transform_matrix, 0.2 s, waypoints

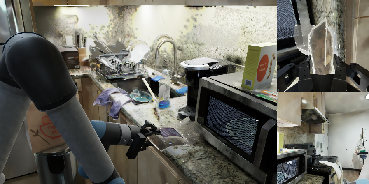R 553 294 81, 87 28 -41, -44 5 -90, 42. Camera 262 -442 580, 27 89 -36, 96 -29 0
matrix: 0.231 -0.438 0.869 0.553 -0.959 0.048 0.279 0.294 -0.164 -0.898 -0.408 0.081; gripper: 0.042

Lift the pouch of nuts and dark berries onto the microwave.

matrix: 0.231 -0.437 0.869 0.550 -0.959 0.048 0.279 0.290 -0.164 -0.898 -0.408 0.101; gripper: 0.002
